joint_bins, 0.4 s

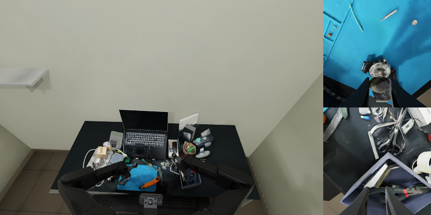R joints -63 46 86 -107 -69 -9 71, 399 -163 148, 11 14 -98, 80 -61 0, 22. L joints 55 -51 -91 95 61 -5 -64, 363 255 40, 0 0 -100, -83 -55 0, 27. Camera -55 -61 1257, 69 5 -72, 5 -100 -2

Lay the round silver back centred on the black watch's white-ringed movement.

128 128 128 128 128 128 128 56 125 132 127 122 126 128 132 53
